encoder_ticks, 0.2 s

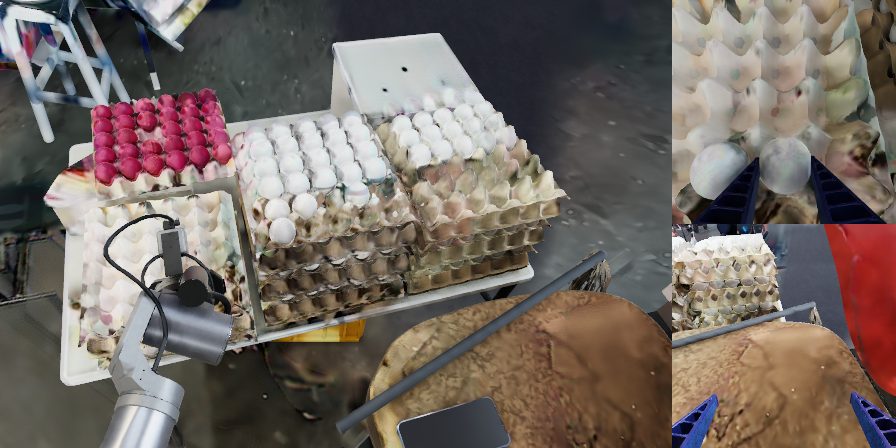R joints 42 -55 -7 -133 -23 2 -65, 334 -318 272, 92 26 -29, 26 -97 -3, 103. L joints -30 46 -9 -67 26 48 59, 552 491 149, 66 27 -71, 38 -93 0, 41. Camera 126 224 953, 60 2 -80, 12 -99 6
2530,1428,1970,535,1788,2067,1309,103,1711,2569,1951,1280,2340,2596,2717,41

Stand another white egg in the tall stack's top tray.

2530,1428,1970,535,1788,2067,1309,103,1720,2586,1960,1237,2350,2631,2711,34
